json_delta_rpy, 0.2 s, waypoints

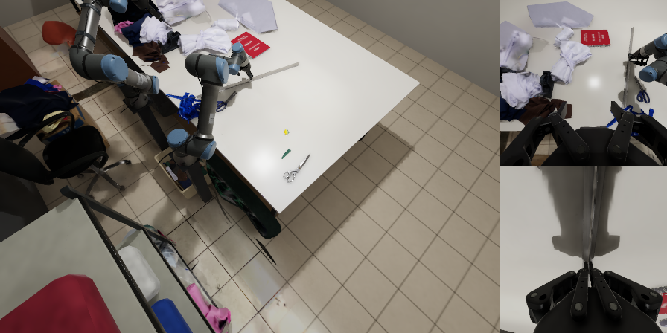R 772 -65 26, 32 -9 -94, 24 97 -1, 4. L 374 365 436, 48 0 -88, 1 -100 0, 88. Camera -187 -1091 1300, 31 32 -89, 74 -67 2

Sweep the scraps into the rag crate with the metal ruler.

{"right": {"position": {"x": -25.1, "y": 13.3, "z": 2.2}, "rotation": {"roll": 0.1, "pitch": 0.0, "yaw": 2.1}, "grip": 0.00}}
